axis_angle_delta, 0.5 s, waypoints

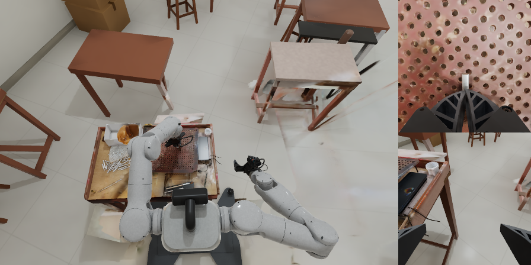R 356 -309 145, 78 22 -59, 26 -97 -2, 89. L 500 97 71, 0 0 -100, 61 -79 0, 5. Camera -82 -21 1334, 47 -2 -88, -4 -100 1

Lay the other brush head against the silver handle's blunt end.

left position: -4.9 -1.2 3.1; rotation: 0.01 0.01 1.00 12.1; gripper: 0.0
